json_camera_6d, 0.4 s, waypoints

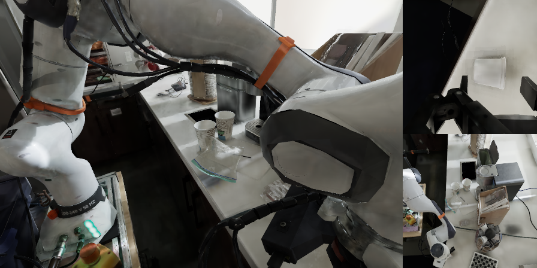R 206 259 301, 8 86 50, 65 -42 63, 67. Camera 464, -9 -87 -49
{"arm": {"position": [0.206, 0.259, 0.301], "rotation": [-0.759, -0.274, 0.591, 0.647, -0.424, 0.634], "gripper": 0.067}}

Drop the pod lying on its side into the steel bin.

{"arm": {"position": [0.209, 0.293, 0.318], "rotation": [-0.759, -0.254, 0.599, 0.645, -0.420, 0.639], "gripper": 0.068}}
